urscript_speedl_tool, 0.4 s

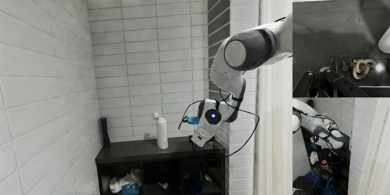R 301 423 845, 5 70 71, 100 -1 -7, 78. Camera 738, -1 13 99, 100 7 0

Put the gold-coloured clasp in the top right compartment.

speedl(in_tool([0.000, 0.000, -0.001, 0.00, 0.00, 0.00]), a=5)
rq_move(31)
